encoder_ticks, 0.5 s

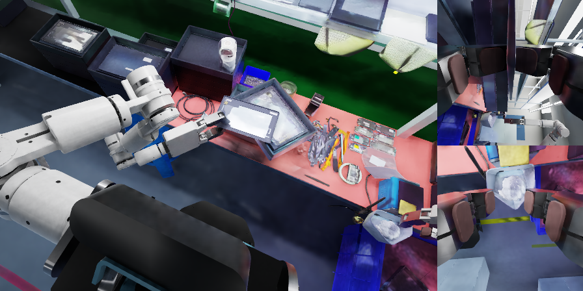R joints 147 -41 65 94 67 -127 -150, 397 -658 172, 0 0 -100, -13 -99 0, 58. L joints -157 -114 -54 -103 5 126 67, 518 100 203, 78 -62 -4, 3 -3 100, 4. Camera 71 -46 1025, 35 16 -92, 41 -91 0
3716,1586,2790,3118,2808,604,342,58,261,752,1428,872,2101,3482,2812,4

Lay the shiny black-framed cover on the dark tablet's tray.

3716,1586,2790,3118,2808,604,342,58,213,876,1483,812,2230,3576,2790,4
